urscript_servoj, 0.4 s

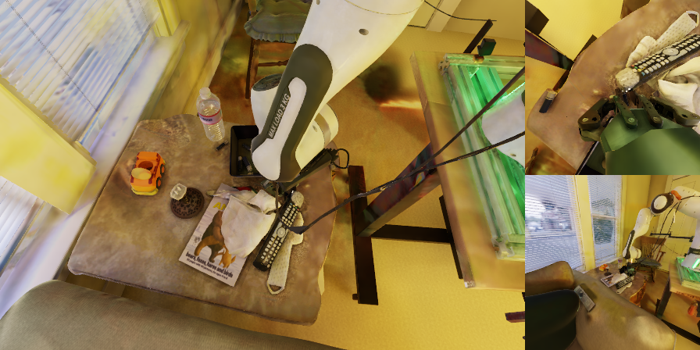R joints 10 61 -2 -112 47 157 15, 451 77 19, -19 24 -95, 78 63 0, 32. Camera 496 383 721, 4 -45 -89, -100 -9 0
servoj([0.1716, 1.0673, -0.0342, -1.9618, 0.8261, 2.7356, 0.2608])
rq_move(163)

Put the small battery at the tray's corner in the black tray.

servoj([0.1716, 1.0673, -0.0342, -1.9618, 0.8261, 2.7356, 0.2600])
rq_move(255)
